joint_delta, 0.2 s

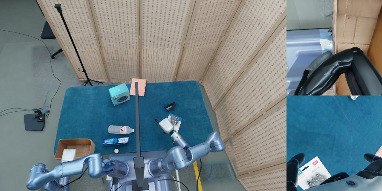R joints 17 -69 0 -115 -96 73 -38, 317 -180 164, 35 28 -90, 72 54 44, 105, tips 10 68 137, 5 159 139, -8 82 87, -26 81 81, -40 82 67. L joints 14 -44 20 -116 100 94 35, 105 450 171, 3 -11 -99, 100 2 2, 3, tips 11 104 97, 31 109 128, 33 87 88, 41 86 64, 54 83 52. Camera -186 -7 1378, 55 -4 -84, -5 -100 1

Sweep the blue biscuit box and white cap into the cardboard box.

R525483506477527467454500 L555470522496554529546497t500500500
